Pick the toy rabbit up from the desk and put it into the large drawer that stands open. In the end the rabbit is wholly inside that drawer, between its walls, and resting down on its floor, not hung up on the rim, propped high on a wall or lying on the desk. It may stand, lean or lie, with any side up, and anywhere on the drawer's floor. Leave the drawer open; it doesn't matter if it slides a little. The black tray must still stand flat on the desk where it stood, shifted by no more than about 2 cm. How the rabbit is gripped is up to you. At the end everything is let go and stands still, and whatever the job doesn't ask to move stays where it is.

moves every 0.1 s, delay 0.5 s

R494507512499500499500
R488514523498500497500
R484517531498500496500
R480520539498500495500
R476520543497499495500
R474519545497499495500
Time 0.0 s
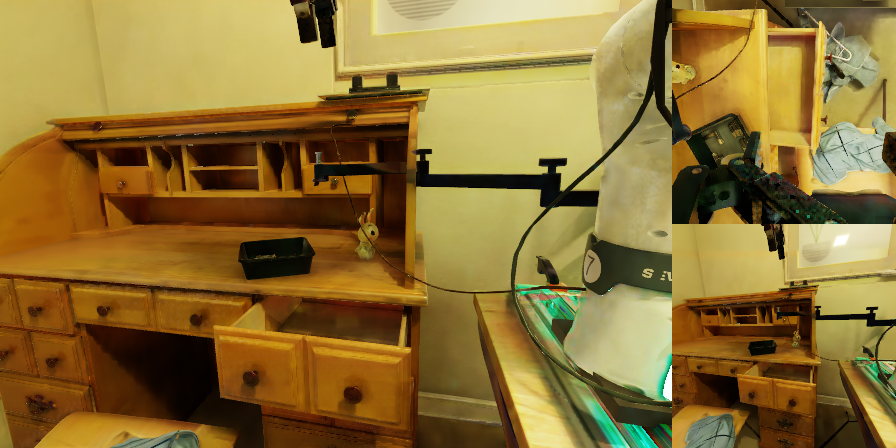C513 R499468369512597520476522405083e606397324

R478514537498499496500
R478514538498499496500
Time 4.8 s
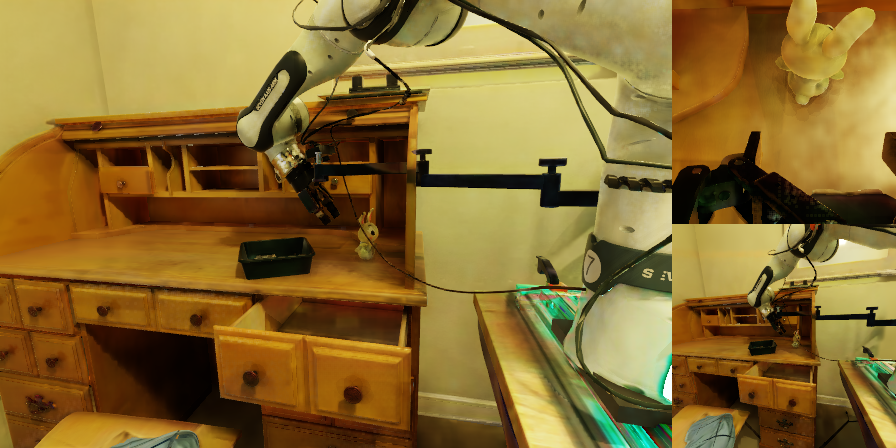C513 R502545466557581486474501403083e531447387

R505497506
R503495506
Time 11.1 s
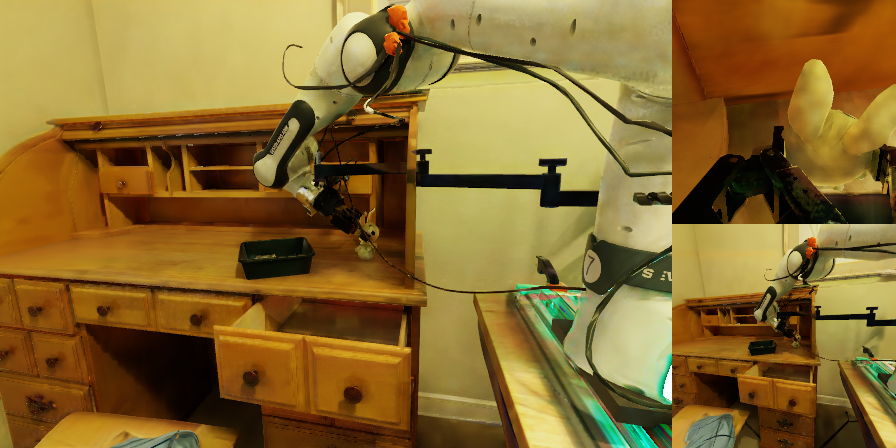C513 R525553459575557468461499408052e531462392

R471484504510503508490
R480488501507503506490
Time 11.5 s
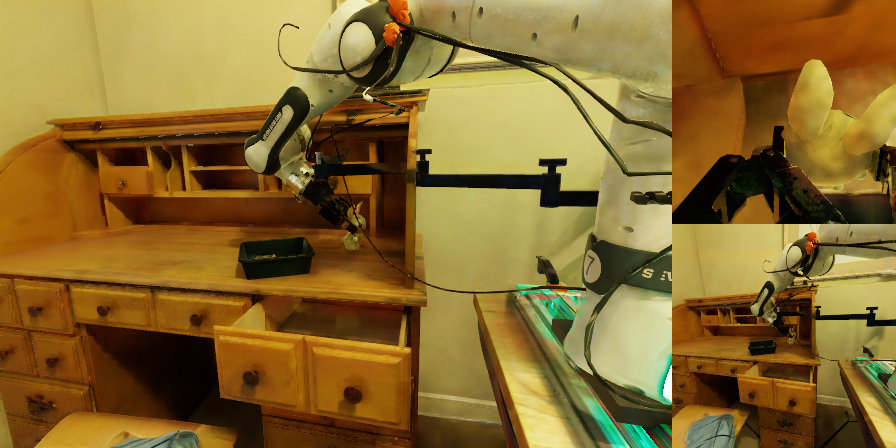C513 R516548464572565476463507407052e530459391

R486492496505503505490
R487491495504503505490
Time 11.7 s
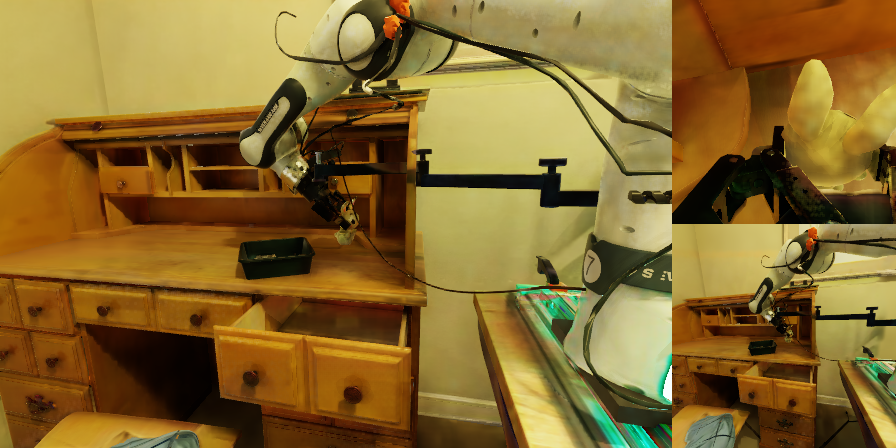C513 R512545465570568479462511408052e529457390

R488491495504503504490
R489491495504502504490
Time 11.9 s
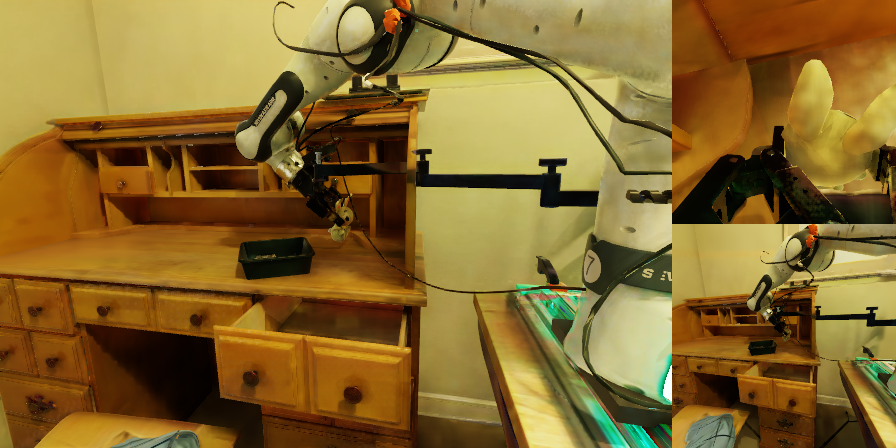C513 R509543466568571482461514409052e529456389

R490492496503502504490
R490492495503502504490
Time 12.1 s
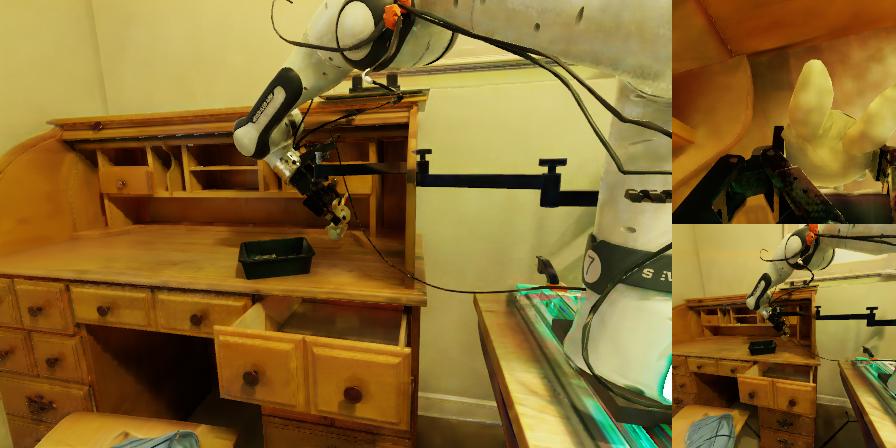C513 R507543466567572484460517410052e529455388

R493493496502502504490
R495495496501502503490
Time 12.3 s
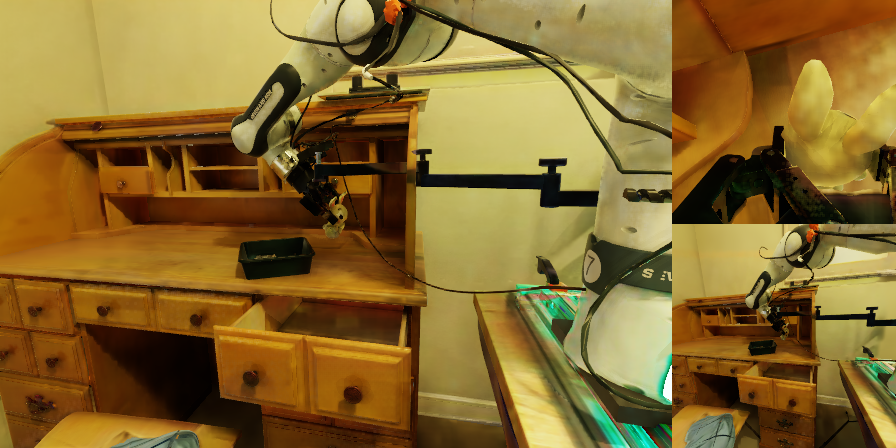C513 R505542466566574485459518411052e528453387

R497496496500502503490
R498497496
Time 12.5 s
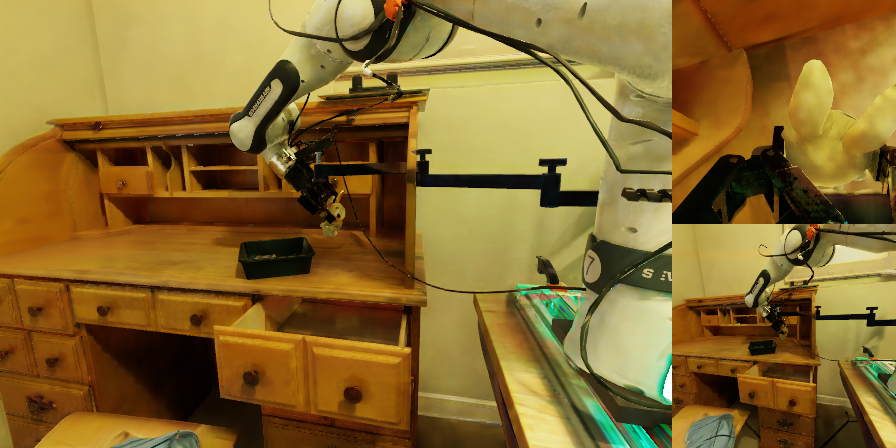C513 R503541466565575486458520411052e528452387

R498497497
R498497497
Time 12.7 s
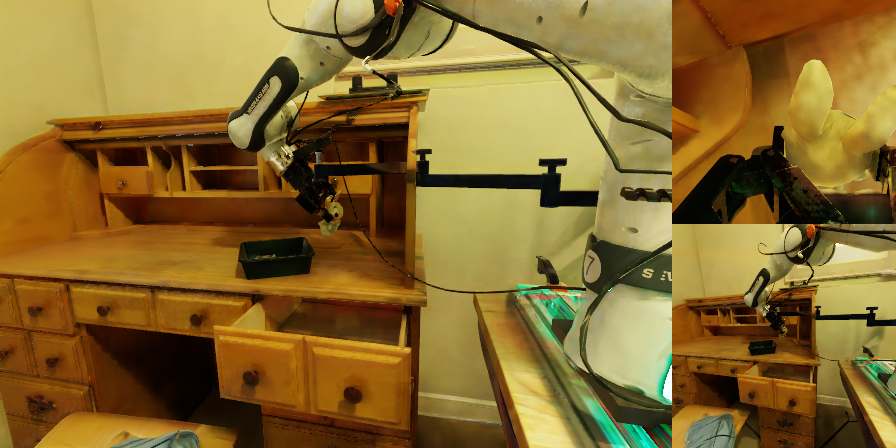C513 R502540466564575487458521412052e528451386

R499496497
R500497498
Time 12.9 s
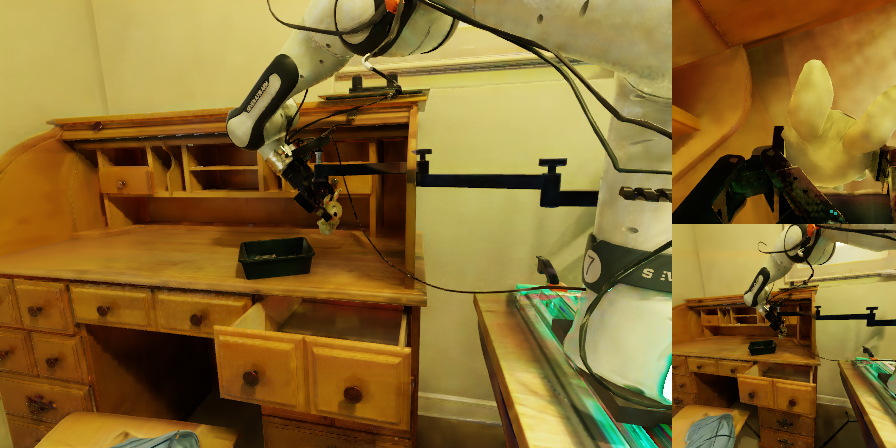C513 R502540466564576488457522412052e528451386

hold
hold
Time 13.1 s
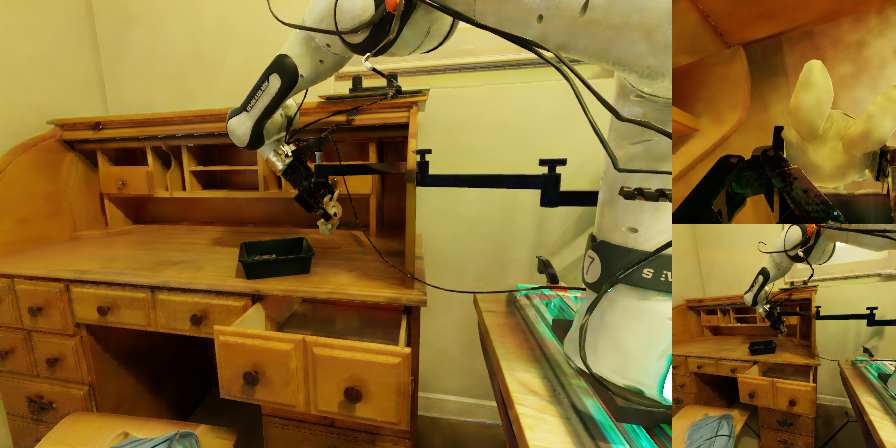C513 R501540466564576487457522412052e528451386

hold
hold
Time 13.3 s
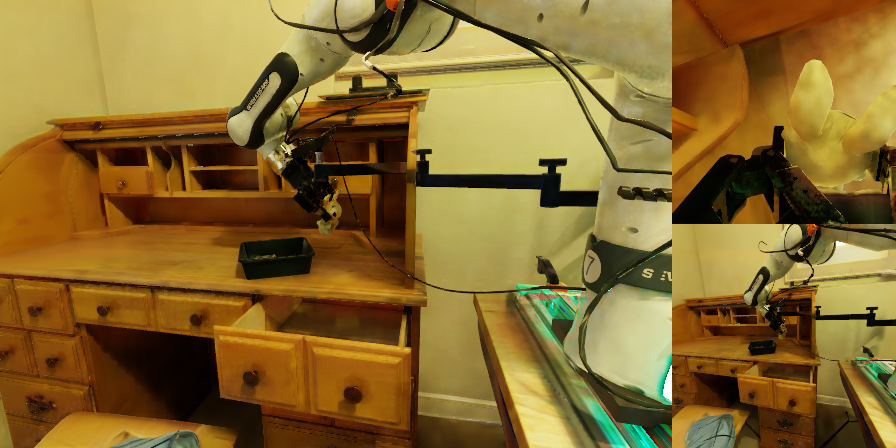C513 R501540466563576487456521413052e528450386

hold
hold
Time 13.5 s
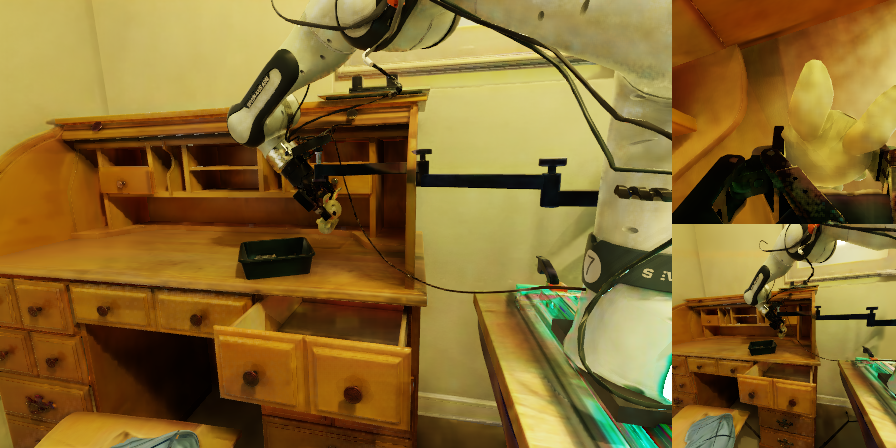C513 R501539465562577487456521413052e529449385

hold
hold
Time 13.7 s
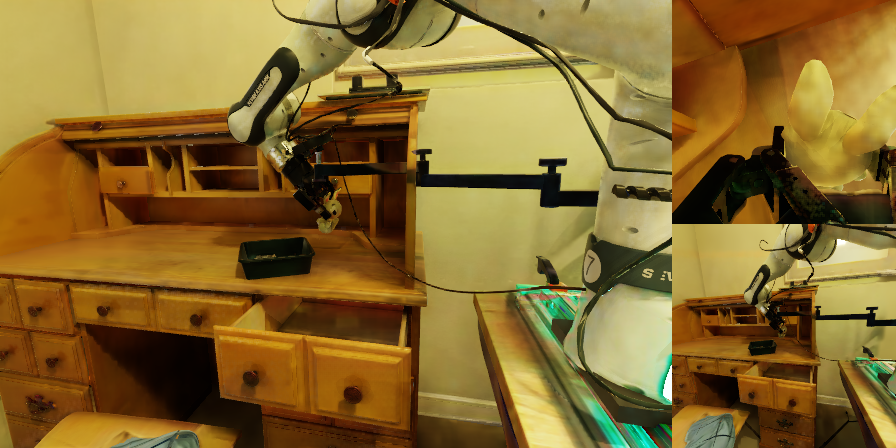C513 R501539465562577486455520413052e529448385

hold
hold
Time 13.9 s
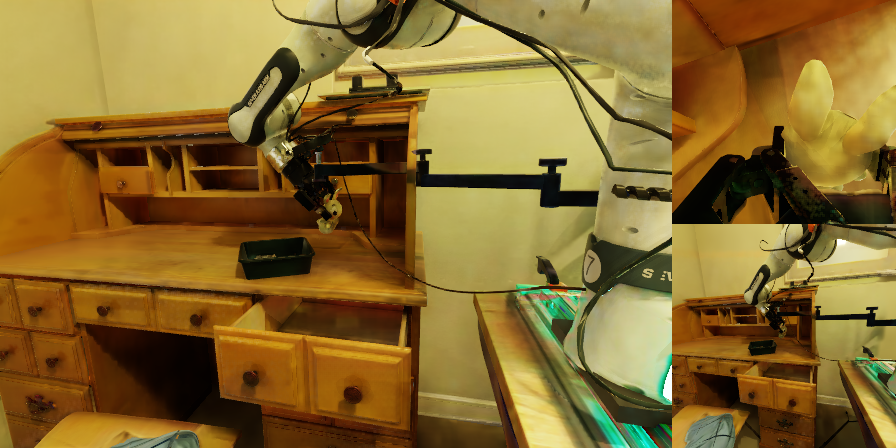C513 R501539465562577486455520413052e529448385

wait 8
R486492495504504502490
R473484489508509505490
R462481483509512507490
R457479478510512507490
R457481477509513507490
R471487482506509505490
R474491480506509504490
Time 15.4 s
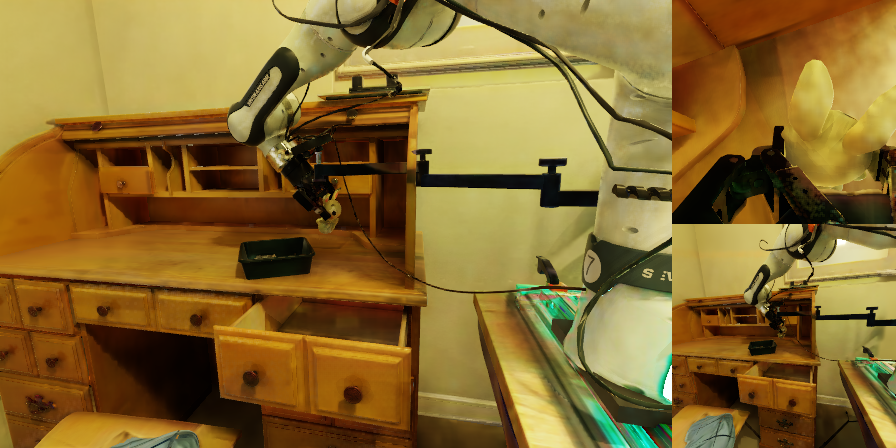C513 R500539465561578487453522414052e529448385

R474494476506511504490
R470495470506512505490
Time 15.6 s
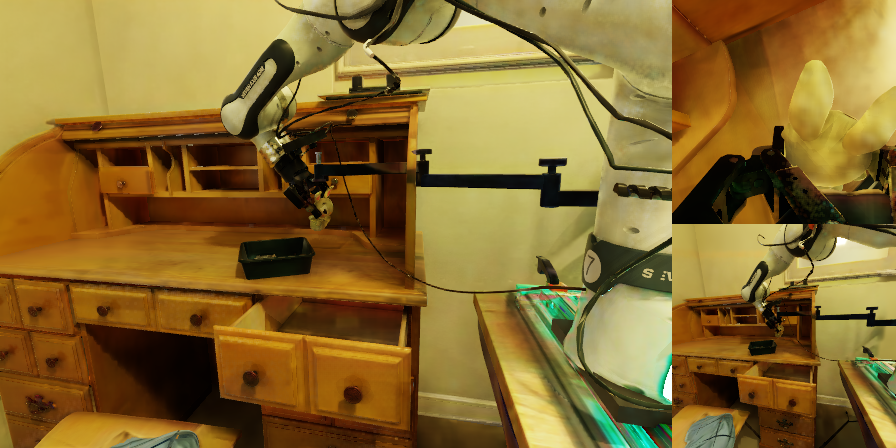C513 R494536462557581487447524419052e528447384

R478495474504509503490
R483495467504509503490
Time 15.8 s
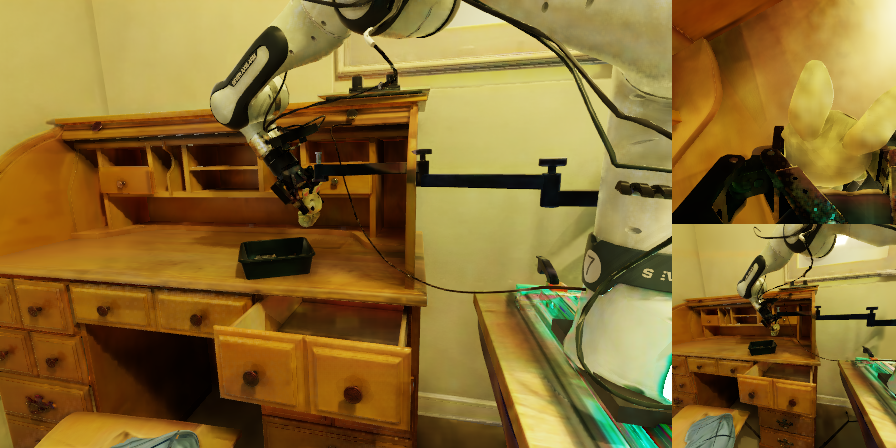C513 R487534459554584488442526423052e527445382

R487496462504510503490
R488496455504512504490
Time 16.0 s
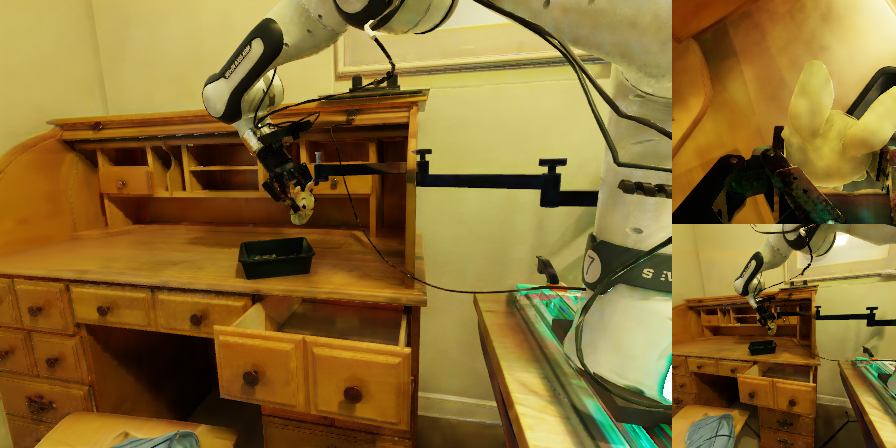C513 R484533457552585488439527425052e527444381

R494495461503509503490
R499496457502509503490
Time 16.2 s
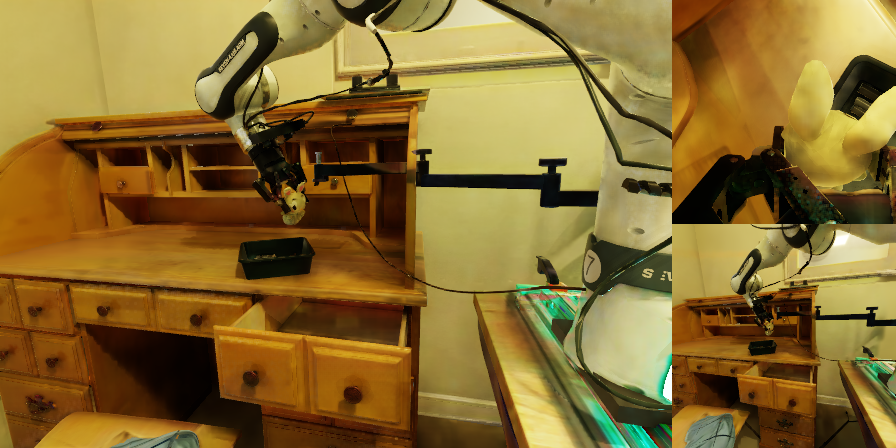C513 R478532454549587488434528430052e526444379

R502497453502509503490
R503499448502511504490
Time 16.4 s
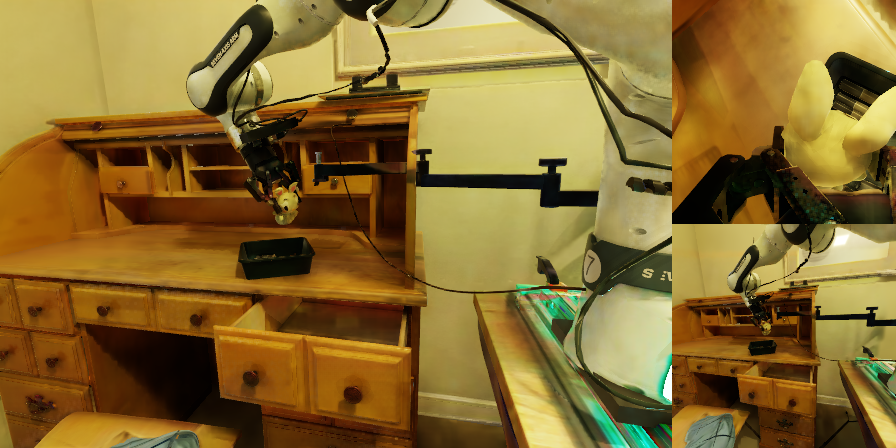C513 R473532450546588489430529435052e525442377

R506498456502508503490
R509500454502508503490
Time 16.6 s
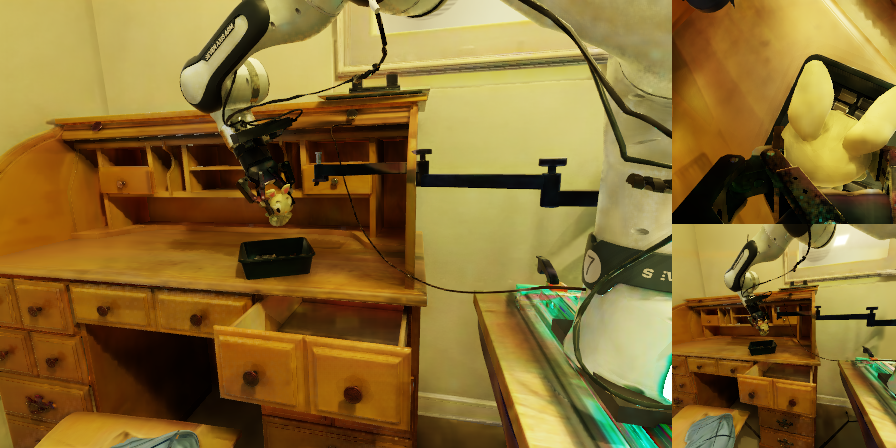C513 R470532444544589489425529440052e525439374

R512502451502509504490
R513505447502511505490
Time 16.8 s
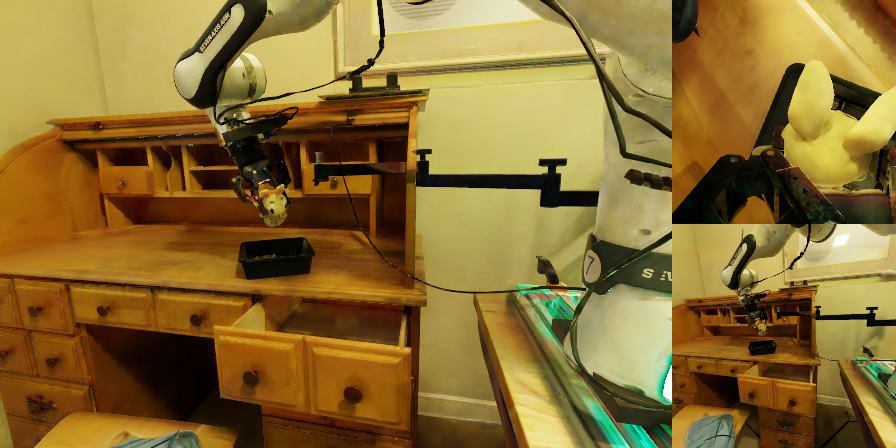C513 R468532439542590488423529444052e525435372

R514503455501508503490
R517506455501508504490
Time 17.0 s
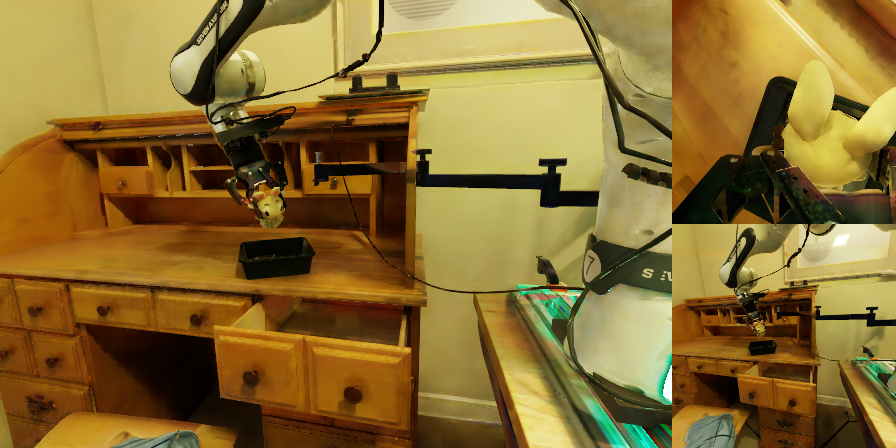C513 R466532433540591488419528448052e526431369

R518510455502509504490
R519515451502511505490
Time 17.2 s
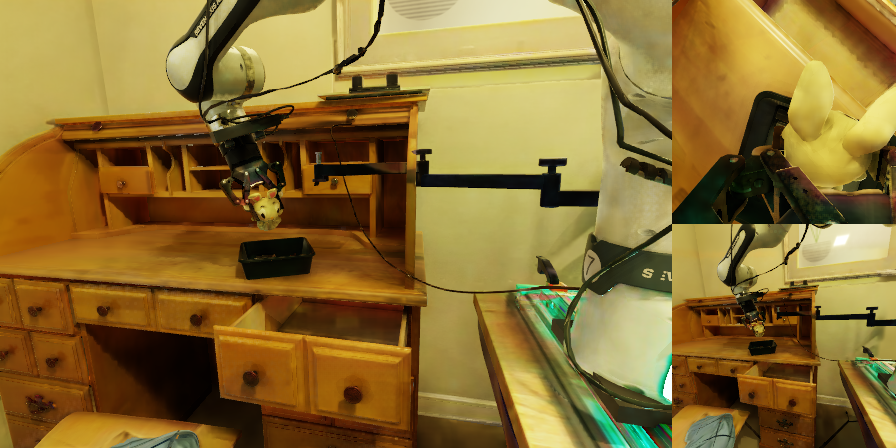C513 R466532428538592488417528452052e528427366

R518511459501508504490
R519516461501508504490
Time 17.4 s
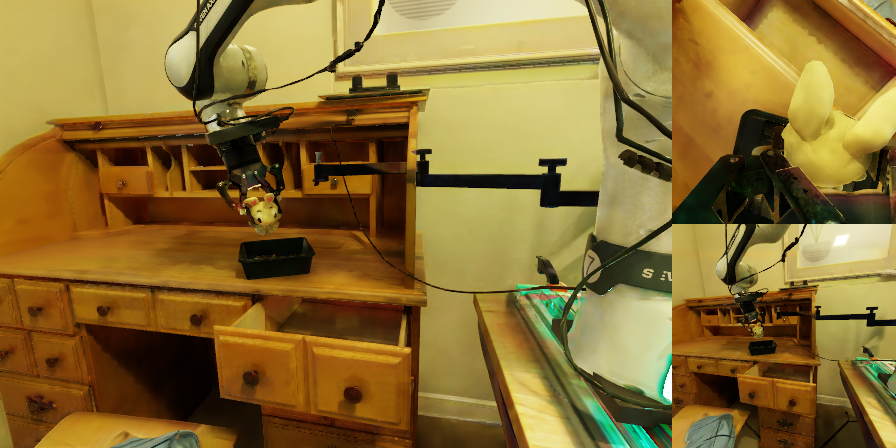C513 R466534422535593488414527456052e530424363

R519521463501508504490
R520527462501509505490
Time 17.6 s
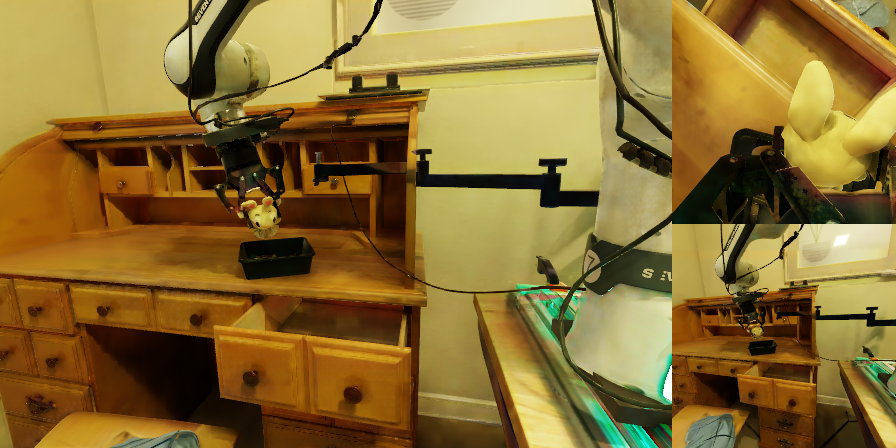C513 R466535416533594487412525460052e532420360

R518522469501507503490
R518526473501507503490
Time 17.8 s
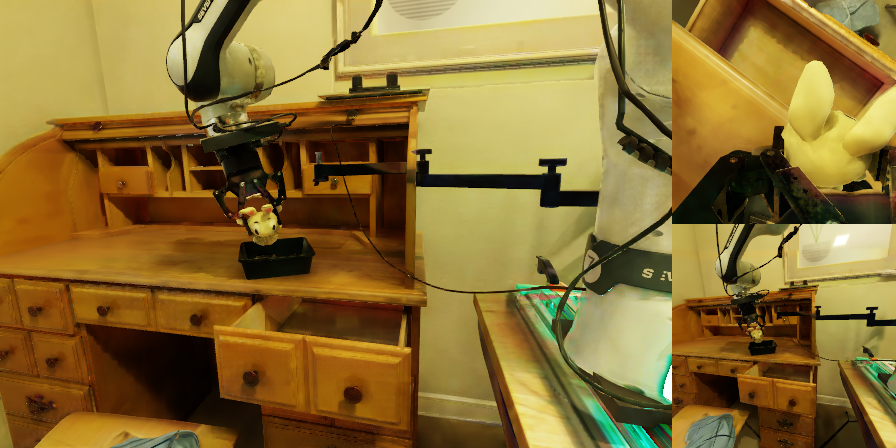C513 R467537412531594487410524464052e533418358

R516529476501507503490
R516535477501507504490
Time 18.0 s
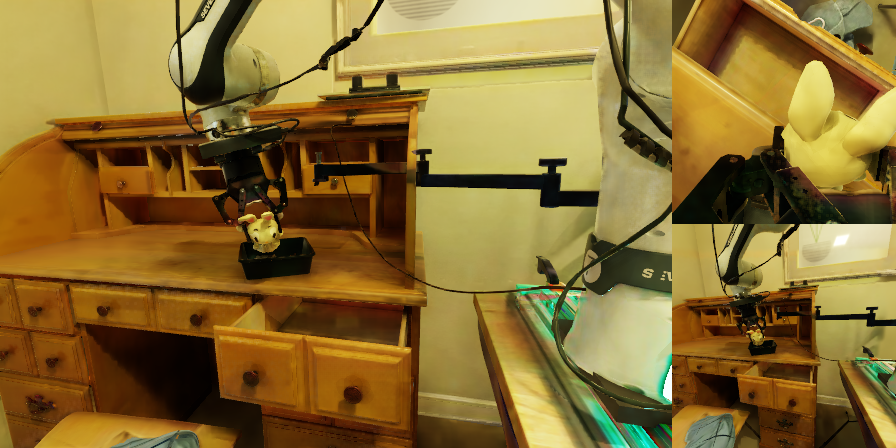C513 R468540406528595487408522469052e535415356

R517541480501507503490
R517545484501506503490
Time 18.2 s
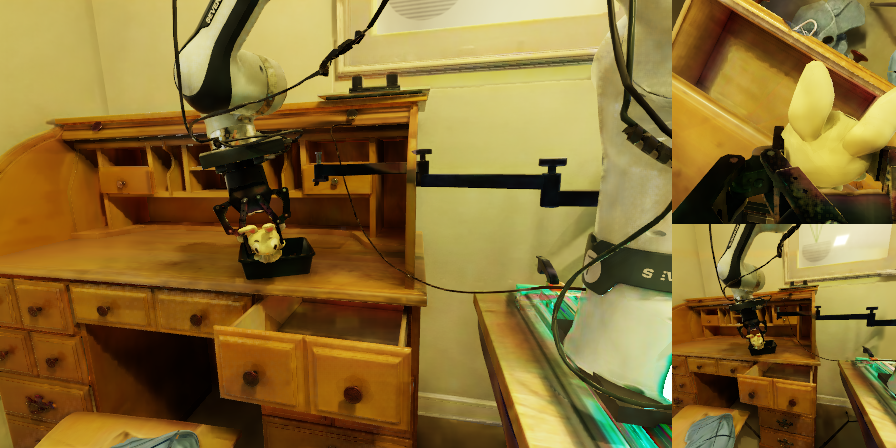C513 R469545401525596486406521473052e536414355

R514538489501505501490
R513537494501504501490
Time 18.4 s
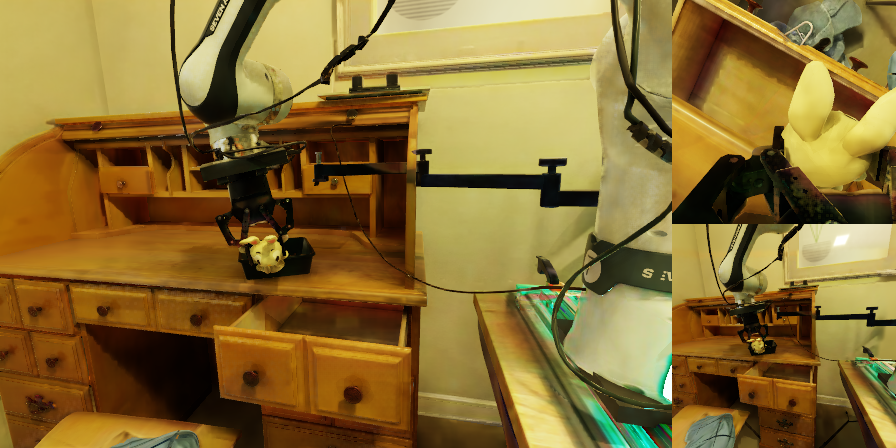C513 R471549398523596486405519477052e536414354

R512537497501505501490
R512536499501505502490
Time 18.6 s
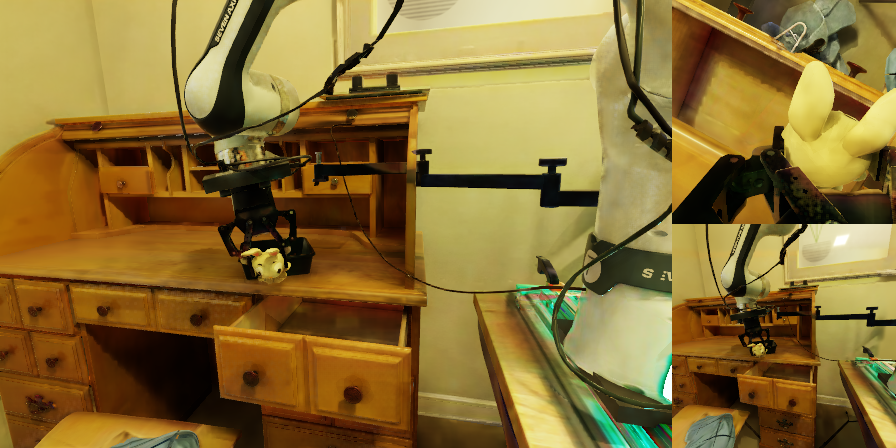C513 R472554395520597486403517480052e536414354

R513536501501504501490
R514532503501504501490
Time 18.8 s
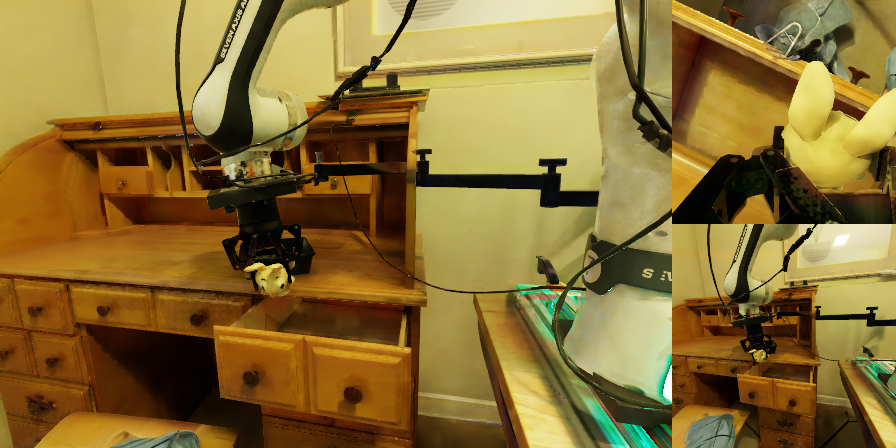C513 R474561393518597486403516483052e534415354

R514529505502504501490
R514525507503504501490
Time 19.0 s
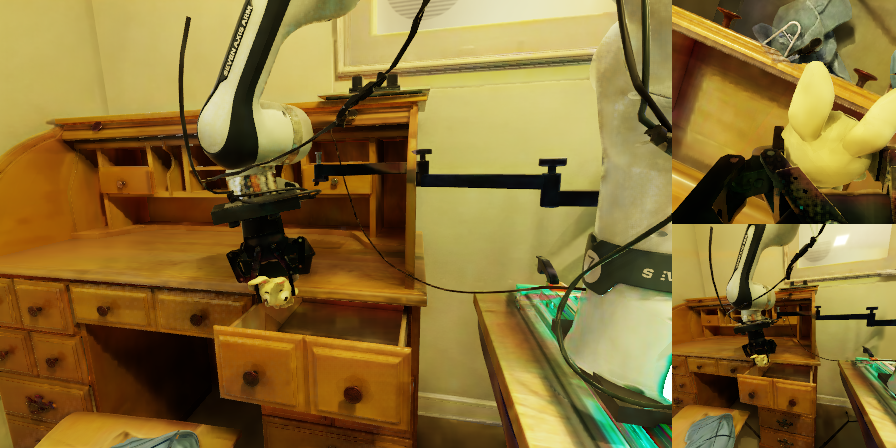C513 R475566393517598487402515486052e532417355

R515521508504504501490
R515517508506504501490
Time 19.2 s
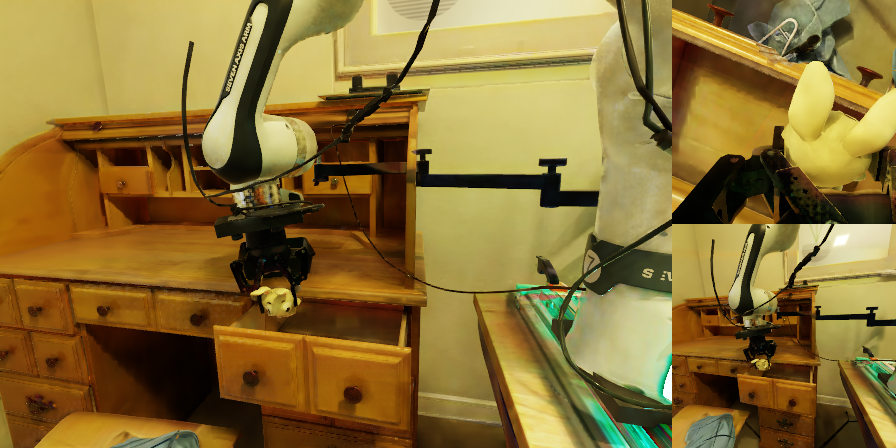C513 R476571393516598487402514488052e530419356

R516513509507505501490
R517510510507504500490
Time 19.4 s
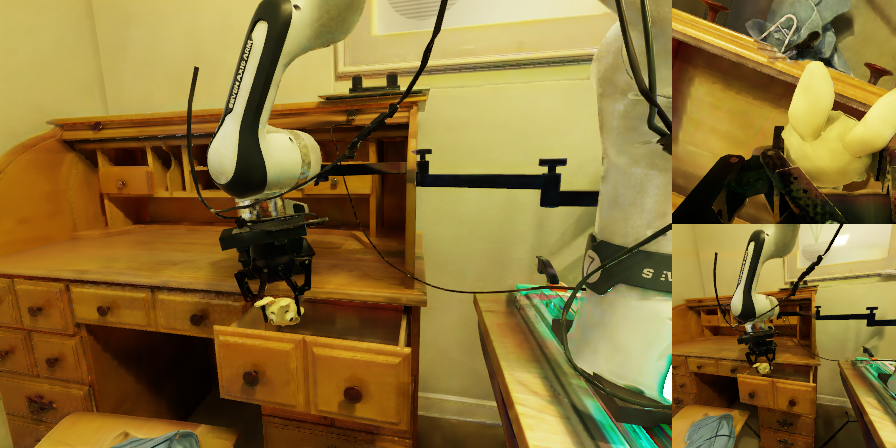C513 R477576394515598488401514491052e528422357

R517508510508503500490
R516509509509503500490
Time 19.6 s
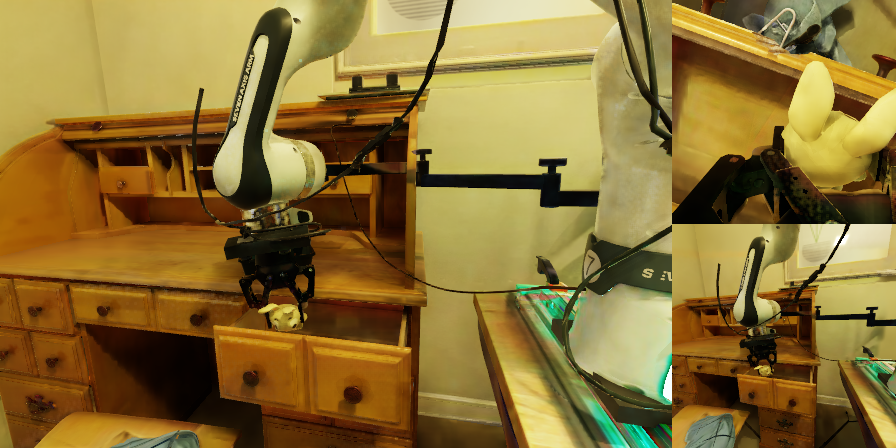C513 R478579395514599490401513493052e527423358

R515511507509502500490
R515515505509502499490
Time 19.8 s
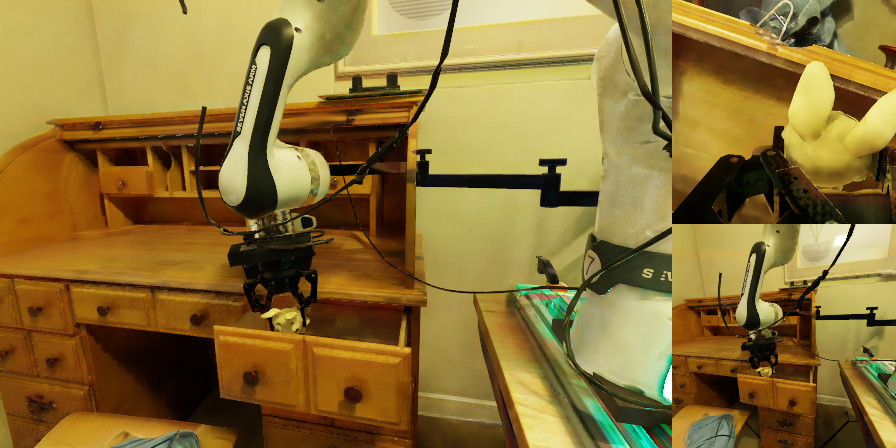C513 R479582397512599492401512496052e526425358

R515518505509501499490
R514523506510501499490
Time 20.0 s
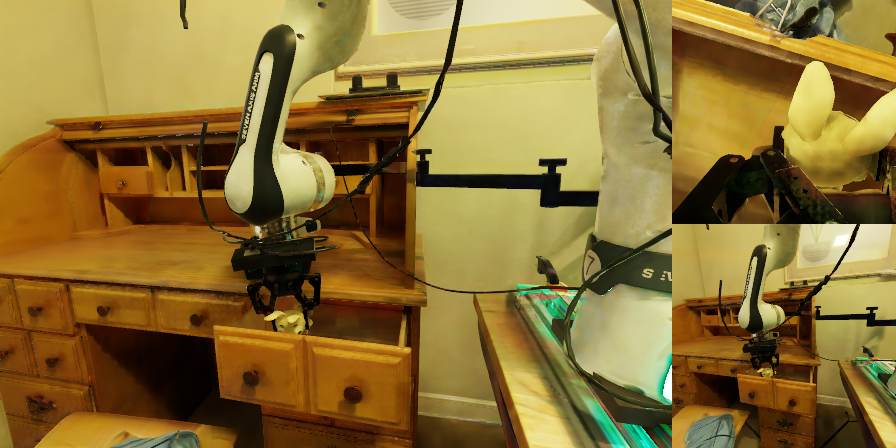C513 R480583398511599495401511499052e526425358

R514527506511501500490
R513529506511500500490
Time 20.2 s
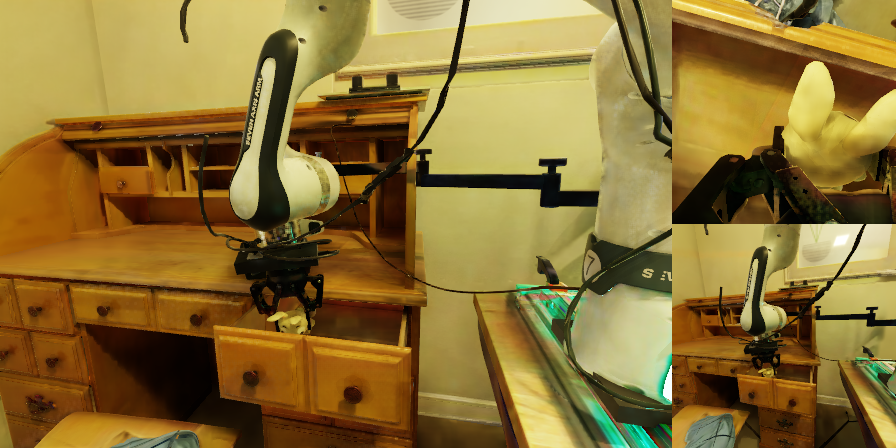C513 R481585400510600499401510501052e525426357

R513528505510500500490
R512524505508500500490
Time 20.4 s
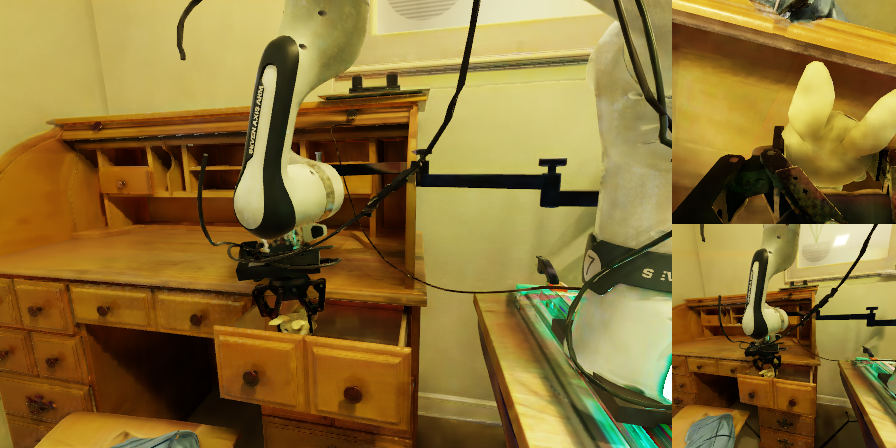C513 R482587400509600503400509503052e523427356

R510517505506500499490
R509513506505500500490
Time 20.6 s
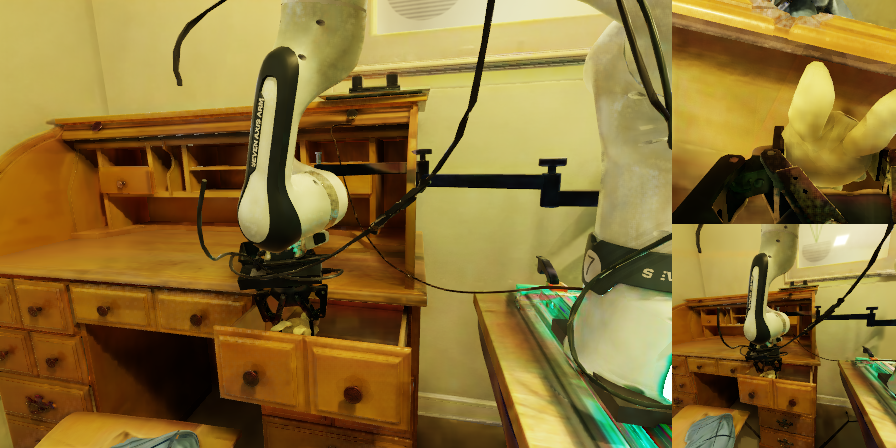C513 R482589401509599506400509504052e522429355

R507510507505500500490
R506509507504500500490
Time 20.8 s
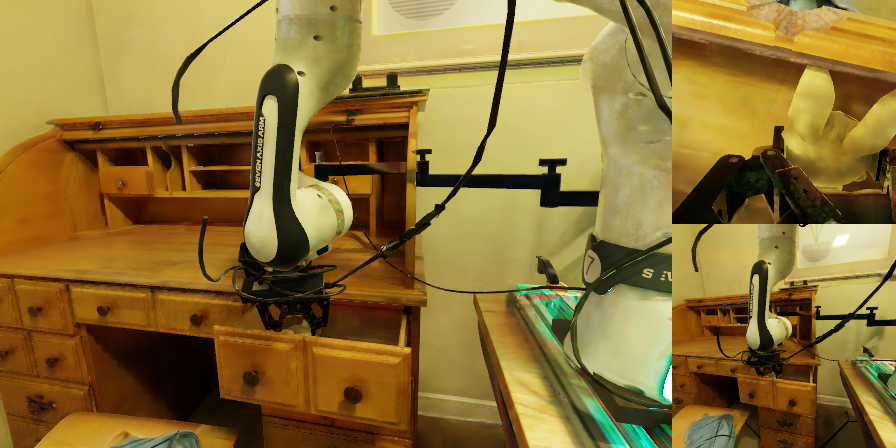C513 R483594401508599512400507506052e518433353

R507509506504500500490
R506510506504500500490
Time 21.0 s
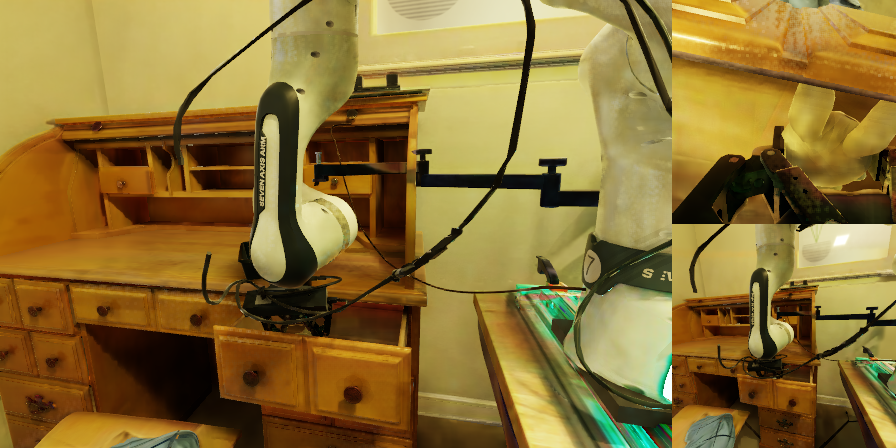C513 R484598401507599515400506506052e516436352

R506511506504500500490
R505508506503499499490
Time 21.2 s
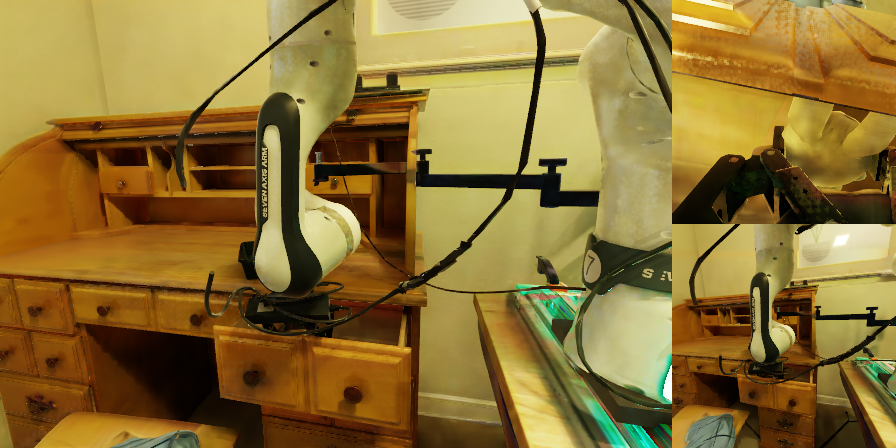C513 R484600401507598517400506507052e515438351

R505506505
R504503505
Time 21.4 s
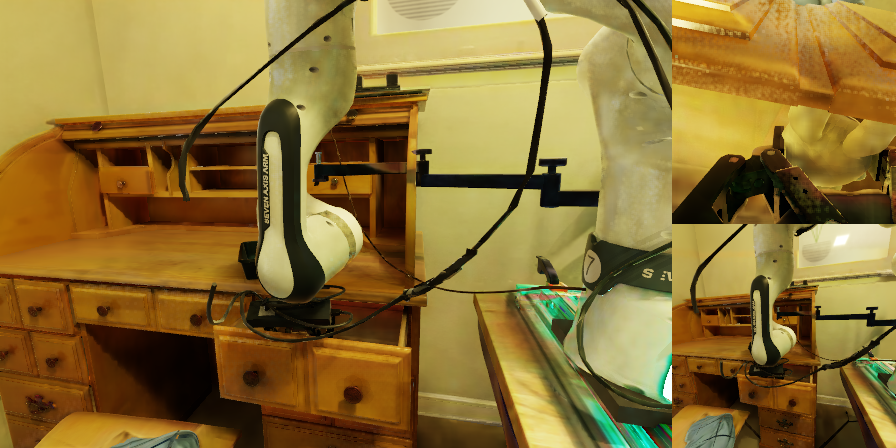C513 R485601401506598518400505507052e514440351

R504501505
R504501505
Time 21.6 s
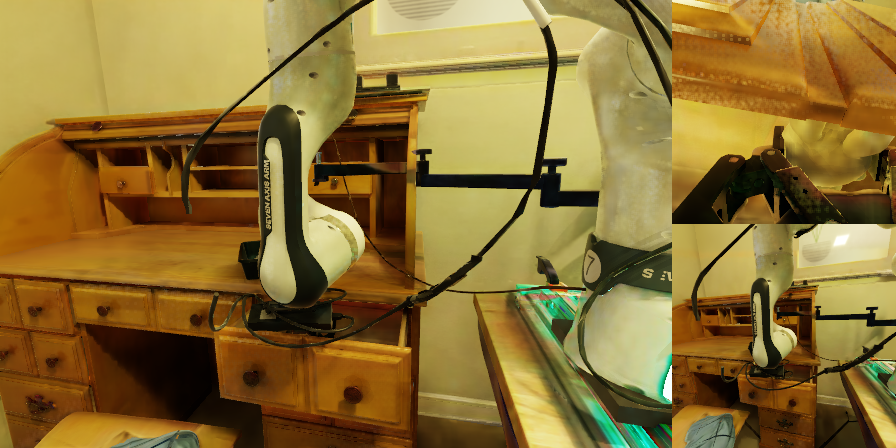C513 R485602402505598519400504508052e513441351

R505501505
R505501504
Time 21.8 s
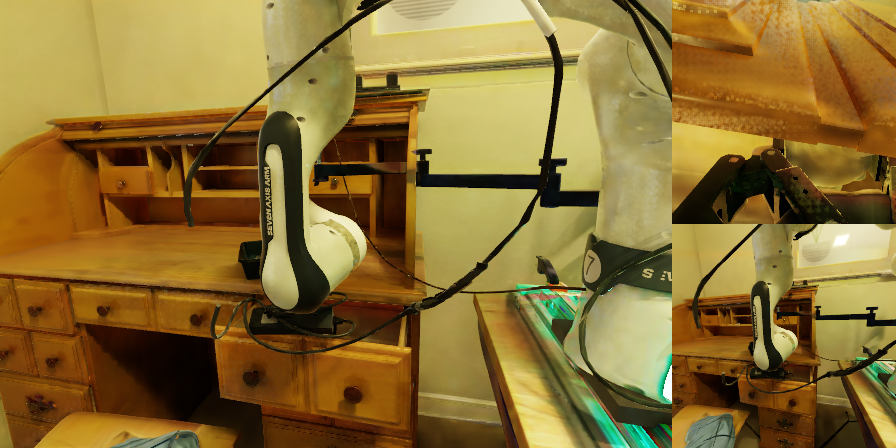C513 R485603402505598520400504508052e513442351

R503501502
R502500501
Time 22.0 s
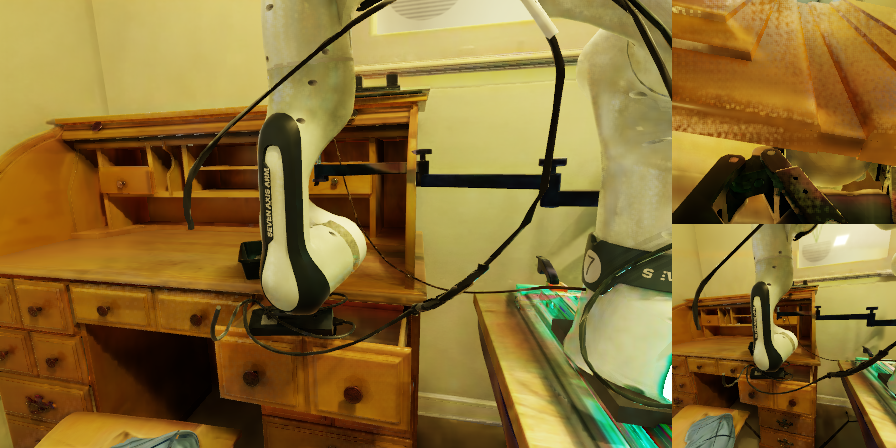C513 R485604402505598520400504508052e512442351

hold
hold
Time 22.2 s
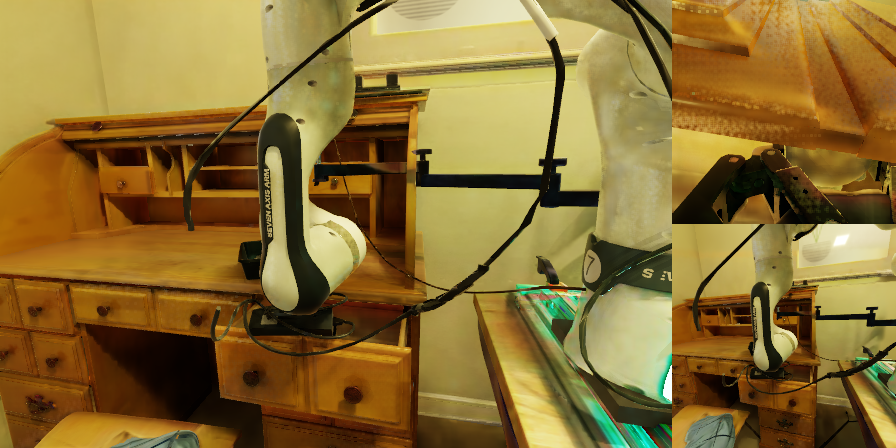C513 R485604402505598521400504508052e512443350

hold
hold
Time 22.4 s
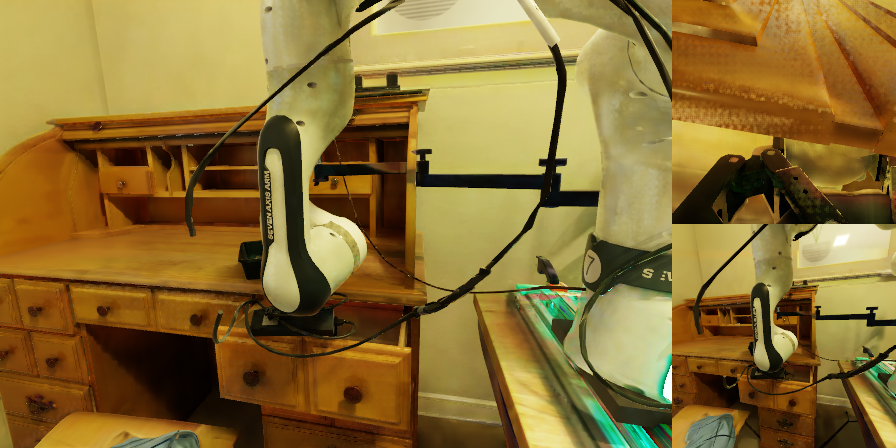C513 R486604403506598521400504508052e512443350

hold
hold
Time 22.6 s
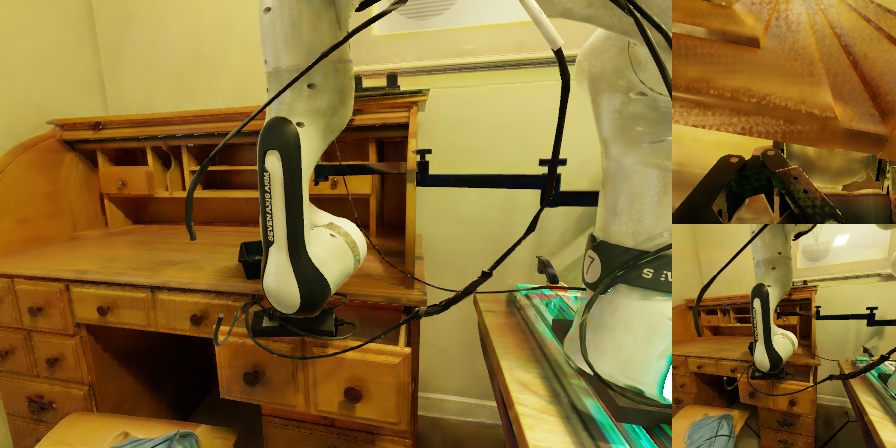C513 R486604403506597522400504508052e512443349

R500500500500500500531
R500500500500500500531
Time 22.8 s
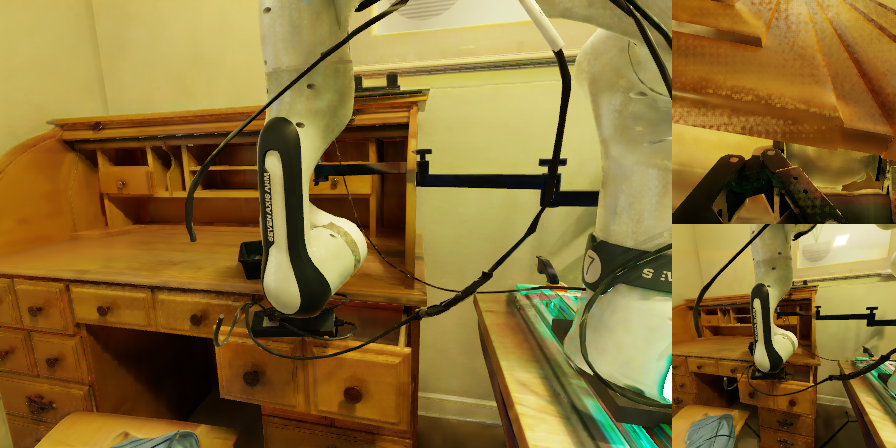C513 R486604403506597522400505508052e512443349

R500500500500500500531
R500500499500500500523
R500500499500500500515
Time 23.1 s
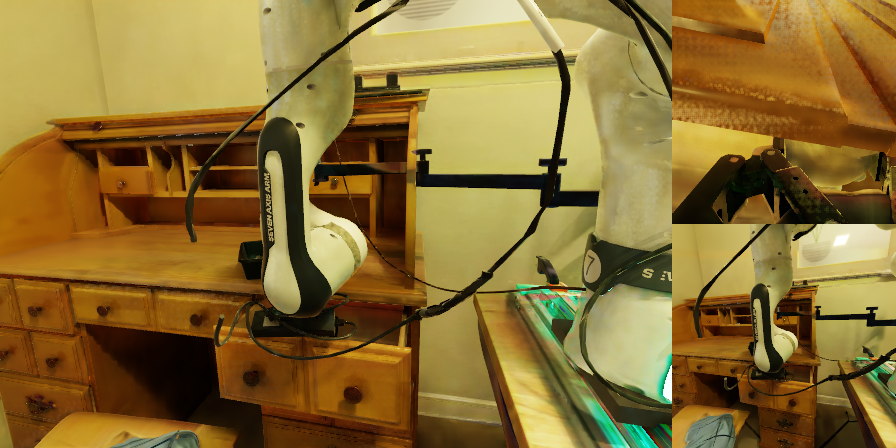C513 R486604403506597522400505508052e512443349

R500500499500500500506
hold
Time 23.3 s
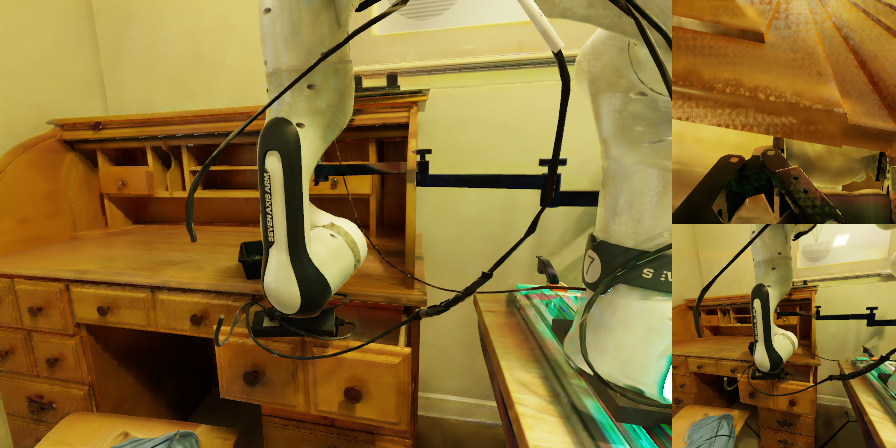C513 R486604403506597522400505508056e512443349

hold
hold
